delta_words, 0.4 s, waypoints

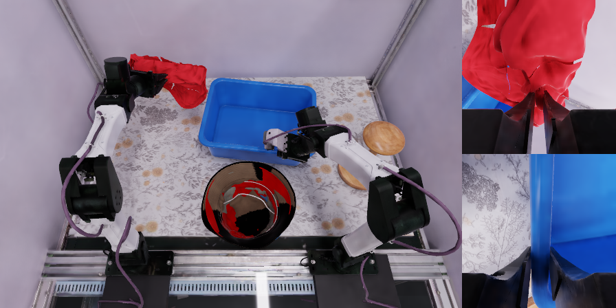R 184 863 515, -42 85 33, 12 -30 95, 20. L -227 690 698, 27 43 86, 9 -90 43, 9. Camera 976, -1 86 51, 100 2 0

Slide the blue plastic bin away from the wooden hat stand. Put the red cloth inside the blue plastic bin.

R left 13 up 3 away 5 tipaway 2 tipleft 4 close 20 L right 6 up 54 away 5 tipaway 8 ccw 1 tipright 1 close 9
